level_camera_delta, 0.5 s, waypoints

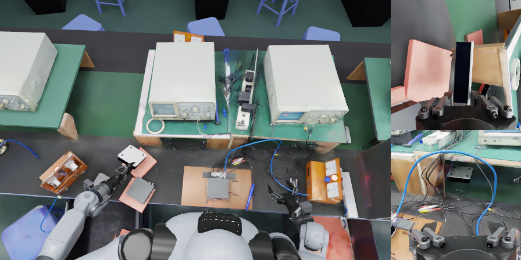R 386 1149 249, -18 56 81, 98 0 21, 90. L -323 1179 342, 43 55 72, 26 -83 49, 31. Camera 1307, 0 91 42, 100 0 0

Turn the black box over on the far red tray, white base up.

L497531507500500500469
